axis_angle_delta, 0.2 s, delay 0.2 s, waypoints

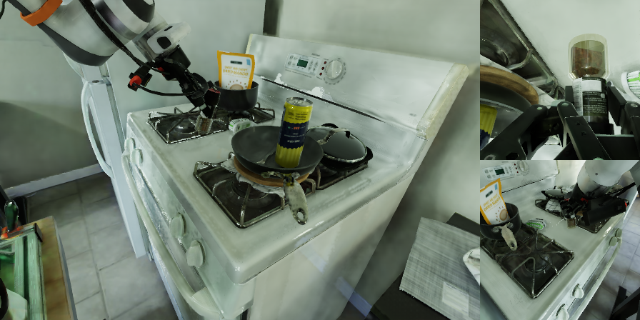R 533 145 119, 49 -27 -83, 44 90 -3, 39. Camera 227 -390 341, 53 66 -53, 79 -61 4

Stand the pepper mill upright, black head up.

position: -0.3 -0.4 -3.5; rotation: -0.35 -0.94 -0.03 14.9; gripper: 0.0
